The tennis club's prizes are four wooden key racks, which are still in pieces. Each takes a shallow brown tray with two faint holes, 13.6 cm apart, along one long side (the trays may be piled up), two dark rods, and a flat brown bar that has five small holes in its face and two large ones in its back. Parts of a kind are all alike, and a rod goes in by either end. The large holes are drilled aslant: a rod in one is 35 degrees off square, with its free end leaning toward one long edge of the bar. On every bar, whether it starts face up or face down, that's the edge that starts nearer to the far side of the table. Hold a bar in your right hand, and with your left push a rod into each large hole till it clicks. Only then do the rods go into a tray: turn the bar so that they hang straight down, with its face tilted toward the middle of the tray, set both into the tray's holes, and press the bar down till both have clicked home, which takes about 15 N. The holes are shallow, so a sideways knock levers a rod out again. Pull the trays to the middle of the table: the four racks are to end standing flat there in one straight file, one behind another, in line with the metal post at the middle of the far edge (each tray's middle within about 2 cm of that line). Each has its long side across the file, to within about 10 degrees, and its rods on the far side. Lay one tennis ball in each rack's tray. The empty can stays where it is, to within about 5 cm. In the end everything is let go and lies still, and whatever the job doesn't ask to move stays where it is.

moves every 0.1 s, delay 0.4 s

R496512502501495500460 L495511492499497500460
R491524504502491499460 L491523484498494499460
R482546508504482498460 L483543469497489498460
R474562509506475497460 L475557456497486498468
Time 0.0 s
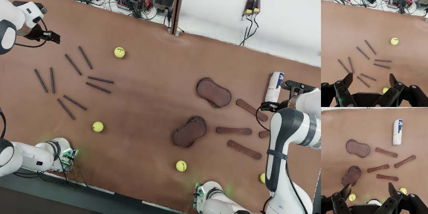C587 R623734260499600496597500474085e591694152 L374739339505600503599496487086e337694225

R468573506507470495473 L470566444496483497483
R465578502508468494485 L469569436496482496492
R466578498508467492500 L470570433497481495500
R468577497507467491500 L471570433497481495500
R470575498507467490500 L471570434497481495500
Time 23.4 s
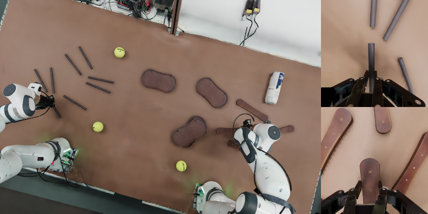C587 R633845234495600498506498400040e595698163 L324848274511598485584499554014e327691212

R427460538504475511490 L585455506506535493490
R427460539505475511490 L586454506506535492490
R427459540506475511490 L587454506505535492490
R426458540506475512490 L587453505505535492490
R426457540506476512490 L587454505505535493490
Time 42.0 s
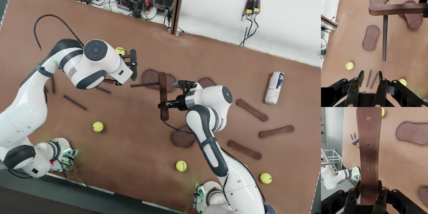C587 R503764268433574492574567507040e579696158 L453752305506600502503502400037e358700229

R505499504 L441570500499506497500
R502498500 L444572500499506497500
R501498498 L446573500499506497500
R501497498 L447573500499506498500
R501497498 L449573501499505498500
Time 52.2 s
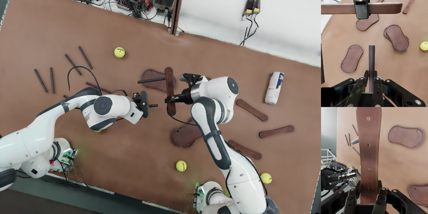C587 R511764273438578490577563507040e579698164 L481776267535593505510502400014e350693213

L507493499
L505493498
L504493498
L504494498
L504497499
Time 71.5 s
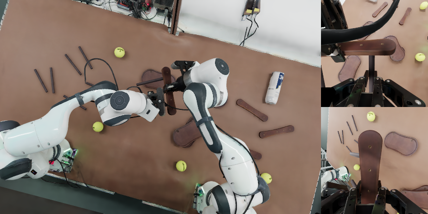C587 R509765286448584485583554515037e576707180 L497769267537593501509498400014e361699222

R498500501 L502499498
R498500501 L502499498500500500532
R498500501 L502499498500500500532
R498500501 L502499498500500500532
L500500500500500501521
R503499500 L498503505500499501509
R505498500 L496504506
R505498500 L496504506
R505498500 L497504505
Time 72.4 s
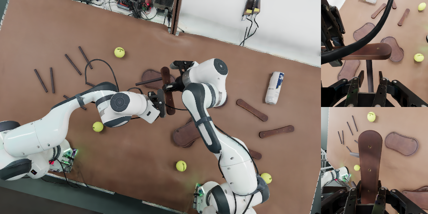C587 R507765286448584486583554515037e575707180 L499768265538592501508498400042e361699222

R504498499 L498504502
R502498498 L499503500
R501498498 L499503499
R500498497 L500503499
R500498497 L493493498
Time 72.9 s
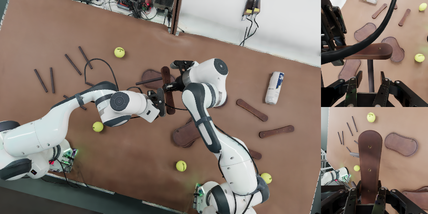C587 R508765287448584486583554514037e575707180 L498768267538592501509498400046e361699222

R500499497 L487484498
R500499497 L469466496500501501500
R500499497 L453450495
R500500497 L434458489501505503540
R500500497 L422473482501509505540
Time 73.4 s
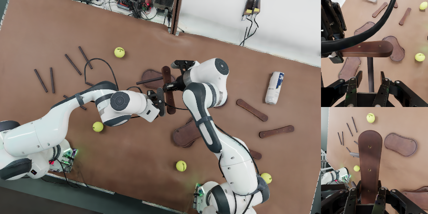C587 R508765287448584486583554514037e575707180 L497768267537593501509498400046e360698221

R500501497 L417504474502512508539
R500501497 L417528470501513509526
R499506501504497498490 L420544469501514510514
R498510506510495495490 L422551469501514510500
R496520513519491489490 L424553470500514509500
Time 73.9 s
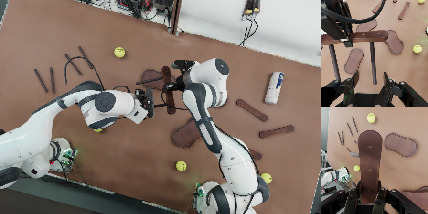C587 R508764287448584487583554515037e575707180 L484757266532595503507501400060e352694215

R493528520527488485490 L426553471500515509500
R490534522532484481490 L429553472499516508500
R488535521534482478490 L432554473498517508500
R490535520533481476490 L436555474497519507500
R492534521532480475490 L439557475496521506500
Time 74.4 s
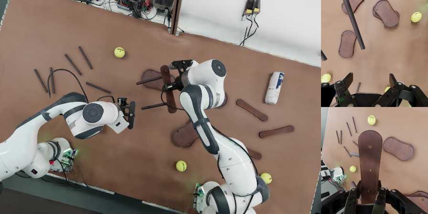C587 R508767289453588492584547526037e574707179 L454773257514599502489504401086e338691201

R494533522530480473490 L442558477495522506500
R495533524529480472490 L443559478495523506500
R495534525528481471490 L444560479494523505500
R492535527527482470490 L445561481494523505500
R489539529525483469490 L448562483494522505500
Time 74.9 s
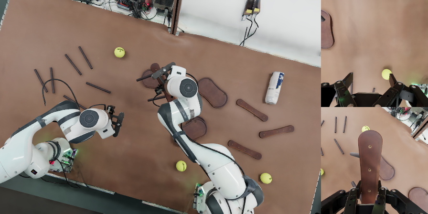C587 R503780299478595523581505558037e569705175 L429795249498600498467498406086e330691194

R486542531524483468490 L451563485494521505500
R484547532522484467490 L464560489496517503500
R483550533522485467490 L475558492497512502500
R483550532519487471490 L488547496498508501500
R482549531516489475490 L495537498498506500500
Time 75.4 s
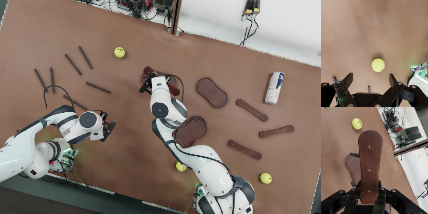C587 R503792306507585553555453569037e561708175 L408818241485599492445485418086e329691195

R484539526512493483490 L501522500498504499500
R487529521509496490490 L502511501499503499500
R489514517507498495490 L502504502500503498500
R491502514506499497490 L503500503500502498500
R492496511505500498490 L503499503500502498500
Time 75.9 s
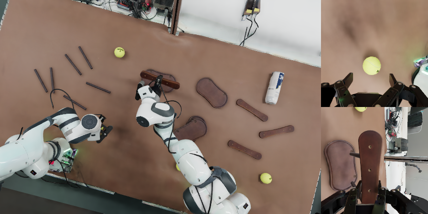C587 R500811313525565572519424563037e548718180 L399836238480598490437480425086e335691201

R493494509505500499490 L503499503500502498500
R493496508504500499490 L502499503
R493498507504500499490 L501499502
R494500506503500499490 L500500502
R495502505 L500500501
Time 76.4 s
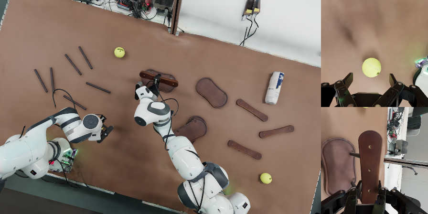C587 R499817315527561574513421560037e544724183 L399838238480597490436479426086e338691203

R497502503
R500501502
R502500501
R502499500
R502499499
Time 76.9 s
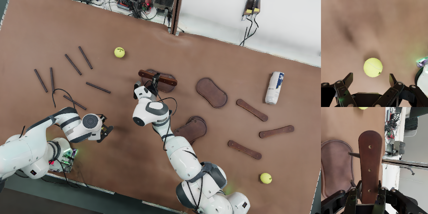C587 R497816317527559576512420558037e542725183 L399838239481598490435480427086e338691203

R501499499
hold
L498506499
L497512499
L494523498
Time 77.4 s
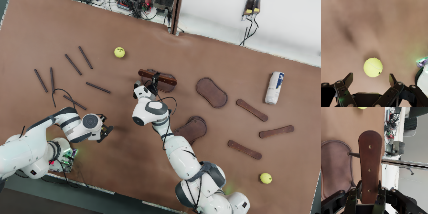C587 R497817318528558576512419557037e542726183 L399838239481598490434480427086e338691203

L492532497
R501503499500499501490 L490537496
R501507499501497501490 L490538497
R500507499 L492529498
R500511498 L494525498
R501513497 L495522499
R500511497 L496516500
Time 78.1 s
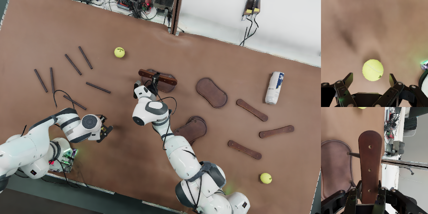C587 R497817318527558577512419557037e542726183 L398845238483598490434481427086e341691206

R500512498 L495516499
R499511498 L494515499
R499510499 L495513499
R499511499 L495513499
R499511499 L495513499
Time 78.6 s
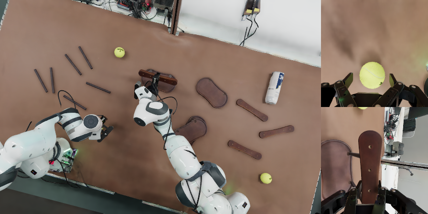C587 R498818318526557578511418556037e542726183 L397852237482598490434480428086e348693212

R499511499 L495512499
R499512499 L495512499
R498511497 L495510499
R498510494 L495509499
R498510494 L496508499
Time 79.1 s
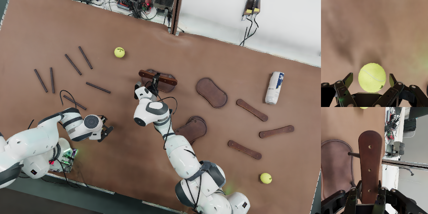C587 R498819318526557578511418557037e541727184 L396856237482598490434480428086e350694215

R498509493 L496506499
R498509494 L496505499
R499509494 L496505499
R499509494 L496505499
R499509494 L497504499
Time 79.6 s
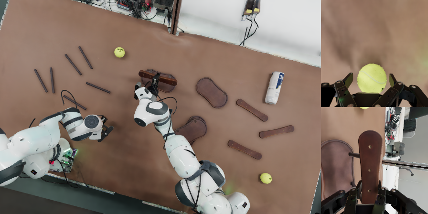C587 R497820317526557578511418556037e541727184 L396858237482598490434480428086e352695217

R500508495 L498503499
R501508496
R502507497
R502507497
R503507498
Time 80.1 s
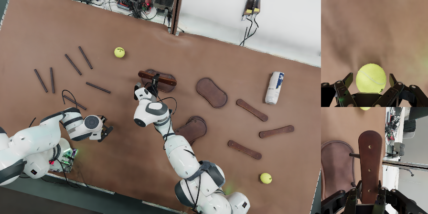C587 R497821317525557578511418556037e541727184 L395859237481598490435480427086e352695218

R503507498
R503507499497501501490
R504506500495501502490
R505506503492501502490
R506506507489501503490
R506506511487500503490
R505506514486500503490
R505507516486500503490
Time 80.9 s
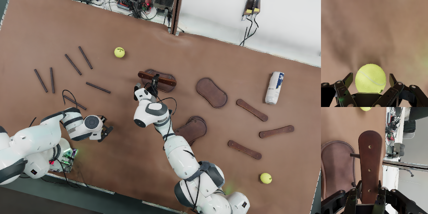C587 R497821317525557578511418556037e541727183 L394859237481598490435480427086e353695218

R504508517486500503490
R503508519487500503490
R502509521487500503490
R501509520487500502490
R501509519488500502490
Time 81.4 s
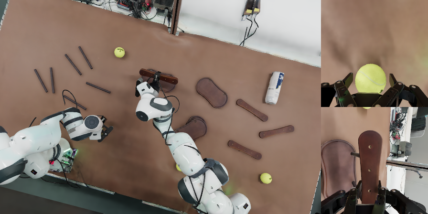C587 R499820320523567571514426565037e545727187 L394859237481598490435480427086e353695218

R499509517489501502490
R499509515490501502490
R499509514490501502490
R498509511491500502490
R499507510492500502490
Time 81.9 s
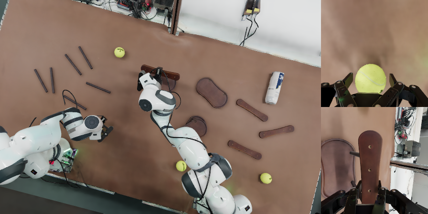C587 R501819326521575563515434574037e549730192 L394859237481598490435480427086e353695218

R499506509492500502490
R499506507493500502490
R499507506494500501490
R499507505495500501490
R499507504495500501490
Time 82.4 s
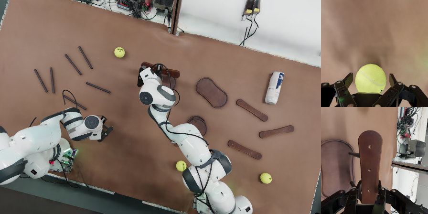C587 R501819329520579558517439577037e550734195 L395859237481598490435480427086e353695218

R499507503495500501490
R499507503495500501490
R499506503496499501490
R499506502496499501490
R499506501496499501490
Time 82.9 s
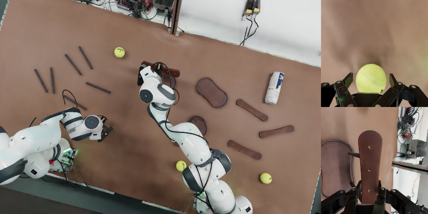C587 R501819330520580557517440578037e551735196 L395859237481598490435480427086e353695218

R499506501496499501490
R498506501497500501490
R498506501497500501490
R498514500496500501490
R498521498494500501490
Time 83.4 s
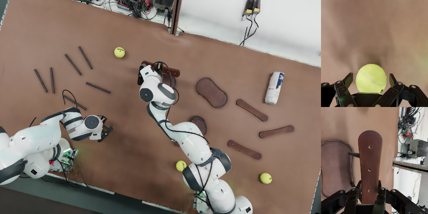C587 R501819330520580556517441579037e551736197 L395859237481598490435480427086e353695218

R498526497494500501490
R498530495493500501490
R499533494493500501490
R499533493493500501490
R499533492493500501490
R499533492493500501490
R499533492493500501490
R499533492493500501490
